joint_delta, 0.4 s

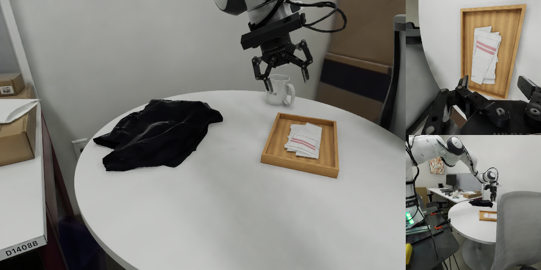R joints 13 58 -29 -67 5 108 32, 689 -138 159, -26 -30 -92, 59 70 -40, 87. Camera 104 329 403, 82 -31 -48, -35 -94 0

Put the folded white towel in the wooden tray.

R512490492480489502507501
